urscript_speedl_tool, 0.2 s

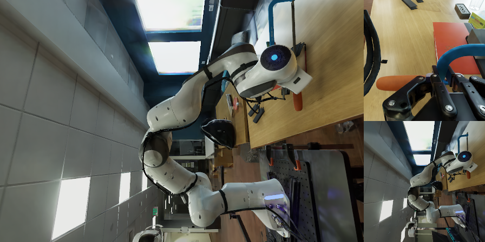R 679 408 -365, 81 54 -23, -26 -2 -97, 20. Camera 516, 96 -4 -28, 4 100 0

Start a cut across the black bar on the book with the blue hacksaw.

speedl(in_tool([0.002, 0.123, 0.000, 0.02, -0.01, -0.01]), a=5)
rq_move(255)
